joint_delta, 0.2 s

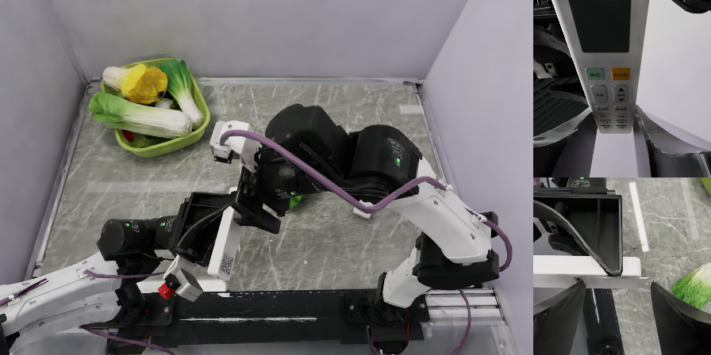R joints 71 91 129 -77 -5 -4, 94 27 416, 16 76 -62, 98 -19 2, 70. L joints -57 45 21 62 37 64, 86 45 399, -15 -86 49, -9 -49 -87, 35. Camera -186 11 961, 51 -3 -86, -2 -100 3

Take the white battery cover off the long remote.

R500500500500499501495 L498500503499498500465
